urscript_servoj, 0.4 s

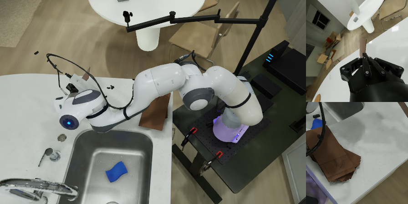R joints -29 43 5 -62 -65 98 -29, 581 -538 175, -37 -78 -50, -47 62 -62, 2. Camera 681 196 1039, -33 -44 -84, -81 59 1
servoj([-0.5141, 0.7591, 0.0838, -1.0906, -1.1287, 1.7073, -0.5148])
rq_move(250)

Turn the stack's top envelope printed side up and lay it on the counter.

servoj([-0.5223, 0.8595, 0.0928, -0.9524, -1.1406, 1.6883, -1.3311])
rq_move(255)
